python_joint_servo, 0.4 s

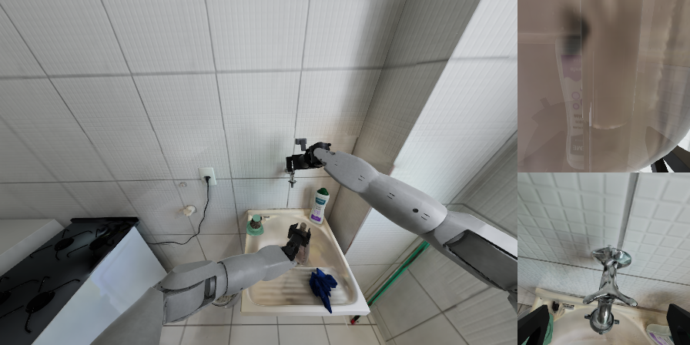R joints -63 -38 56 96 -102 -45 -56, 766 -115 435, 77 14 -62, 17 -98 0, 89. L joints 49 15 -92 -67 -121 20 25, 677 -172 82, 82 -56 -12, 56 83 -1, 64. Torso joints -153. Base. Camera 149 61 779, 85 1 -53, 0 -100 -2
right.servo_j([-1.104, -0.668, 0.972, 1.669, -1.784, -0.783, -0.969])
right.gripper.move(0.089)
left.servo_j([0.860, 0.268, -1.611, -1.167, -2.105, 0.352, 0.433])
left.gripper.move(0.064)
torso.move(-0.153)
base.move(0.000, 0.000, 0.000)

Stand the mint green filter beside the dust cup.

left.servo_j([0.860, 0.346, -1.618, -1.313, -2.121, 0.329, 0.500])
left.gripper.move(0.065)
